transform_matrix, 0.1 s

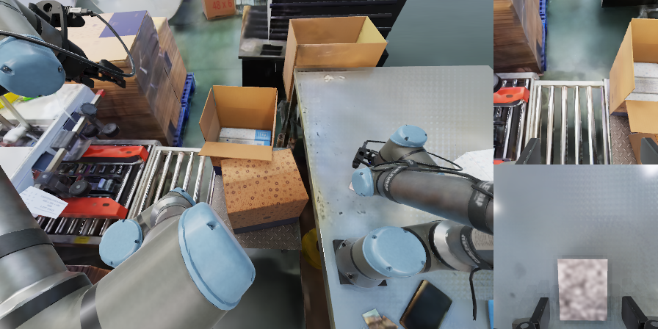R 280 -435 341, 1 1 -100, 85 -53 0, 67. L 372 404 760, 50 0 -87, -1 -100 -1, 87. Camera -106 -8 1102, 54 5 -84, 3 -100 -4
right matrix: 0.529 0.848 0.007 0.280 0.848 -0.529 0.006 -0.435 0.009 0.003 -1.000 0.341; gripper: 0.067
left matrix: 0.866 -0.010 0.501 0.372 -0.013 -1.000 0.003 0.404 0.501 -0.009 -0.866 0.760; gripper: 0.087

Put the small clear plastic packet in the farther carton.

right matrix: 0.529 0.848 0.005 0.284 0.848 -0.529 0.005 -0.426 0.007 0.002 -1.000 0.338
left matrix: 0.866 -0.010 0.500 0.372 -0.014 -1.000 0.003 0.404 0.500 -0.010 -0.866 0.759
